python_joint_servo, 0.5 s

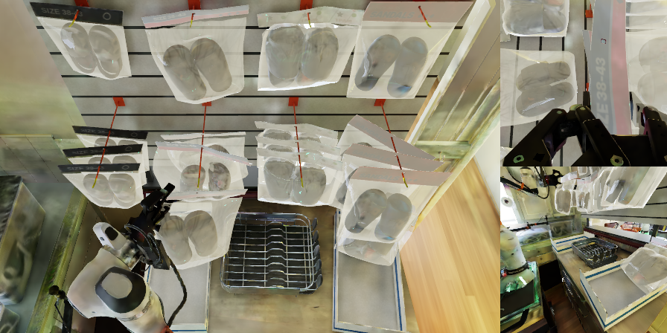R joints 19 -23 23 -115 -84 112 6, 510 224 665, 88 -48 1, 2 2 -100, 41. Camera -16 2 1504, 59 2 -80, 3 -100 0
arm.servo_j([0.332, -0.400, 0.406, -2.015, -1.460, 1.957, 0.100])
arm.gripper.move(0.041)

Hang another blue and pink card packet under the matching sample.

arm.servo_j([0.322, -0.390, 0.407, -1.996, -1.451, 1.973, 0.061])
arm.gripper.move(0.001)
